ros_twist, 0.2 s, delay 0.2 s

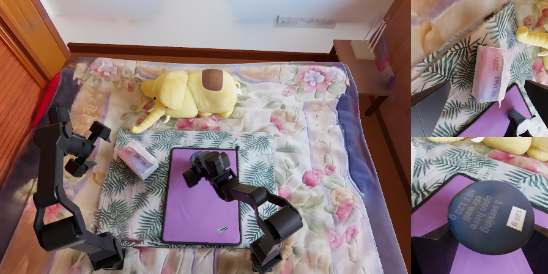R 348 -31 57, 68 42 -60, 53 -85 0, 55. L 322 316 185, 34 -20 -92, 76 -51 40, 86. Camera -94 -50 954, 54 0 -84, 1 -100 1

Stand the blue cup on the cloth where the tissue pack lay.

right_twist: {linear: {x: 0.003, y: -0.003, z: 0.008}, angular: {x: -0.01, y: -0.03, z: 0.00}}
right_gripper: {position: 0.049}
left_twist: {linear: {x: 0.000, y: 0.000, z: 0.000}, angular: {x: 0.00, y: 0.00, z: 0.00}}
left_gripper: {position: 0.086}
